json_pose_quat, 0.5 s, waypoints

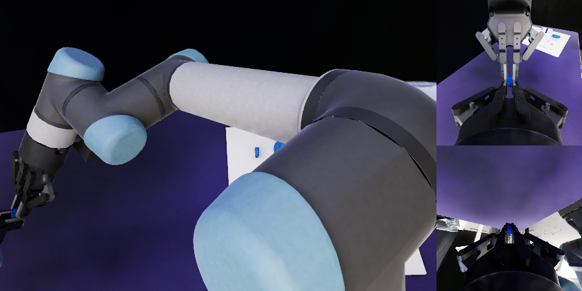R 412 339 157, -32 55 -77, -87 -50 0, 11. L 397 364 138, 39 -66 -64, -86 -50 0, 11. Camera 7 61 803, 58 -11 -81, -19 -98 0
{"right": {"position": [0.412, 0.339, 0.157], "rotation": [0.169, -0.815, 0.470, 0.295], "gripper": 0.011}, "left": {"position": [0.397, 0.364, 0.138], "rotation": [0.210, 0.786, -0.451, 0.368], "gripper": 0.011}}

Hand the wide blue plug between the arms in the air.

{"right": {"gripper": 0.024}, "left": {"gripper": 0.004}}
